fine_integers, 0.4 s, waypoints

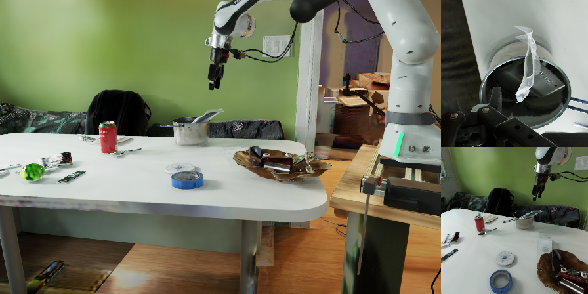R 722 -35 243, 16 5 -99, -29 96 0, 87. Camera -30 1141 352, 51 -83 -25, -85 -52 0
72171,-3464,24346,-4290,29424,392,8698

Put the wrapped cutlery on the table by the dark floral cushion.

74128,-3597,13443,-4550,31111,-61,5533
